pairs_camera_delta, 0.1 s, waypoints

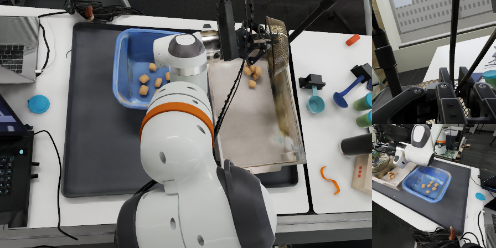R 253 -244 708, 99 -15 8, 15 99 6, 14. Camera 855, 16 -23 -96

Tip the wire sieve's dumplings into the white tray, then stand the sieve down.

position x=+17 y=+21 z=-18 rotation rx=-2.6 ry=-24.8 rz=+8.1 grip=-14
